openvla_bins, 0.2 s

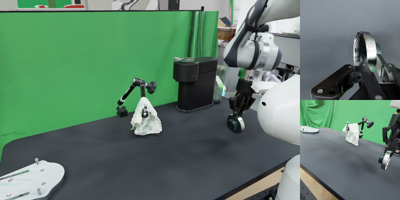R 379 69 896, -12 92 37, -90 5 -42, 17. Camera 561, 0 -91 -41

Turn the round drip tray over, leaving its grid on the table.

155 133 134 111 121 173 0
